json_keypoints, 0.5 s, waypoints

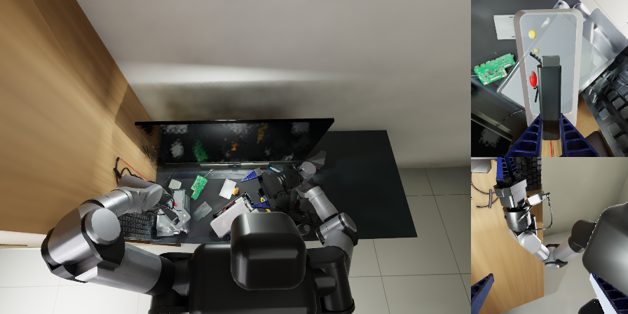R 276 -16 340, -33 91 26, -94 -34 0, 103. L 263 330 252, 1 -1 -100, -67 75 -1, 20. Camera 67 40 1253, 37 -1 -93, -3 -100 0
{"right": {"points": [315.2, -124.7, 307.9, 333.9, 5.1, 339.3, 218.0, -36.8, 339.7]}, "left": {"points": [262.1, 330.9, 372.0, 249.9, 344.9, 251.8, 276.5, 315.2, 252.2]}}

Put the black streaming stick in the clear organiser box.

{"right": {"points": [315.3, -124.8, 308.0, 334.2, 5.0, 339.5, 218.1, -36.8, 339.8]}, "left": {"points": [266.8, 336.5, 348.5, 260.1, 344.2, 228.5, 273.6, 329.4, 228.5]}}
